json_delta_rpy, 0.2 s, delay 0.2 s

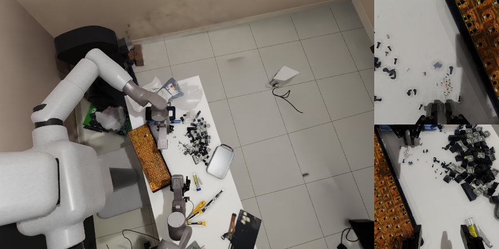R 370 -107 105, 19 61 -77, 96 -29 1, 58. L 364 152 18, -6 -20 -98, -96 28 0, 11. Camera 409 -80 1132, 7 21 -97, 96 -29 1

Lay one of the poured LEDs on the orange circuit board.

{"right": {"grip": 0.84}, "left": {"position": {"x": -2.5, "y": -2.2, "z": -4.9}}}
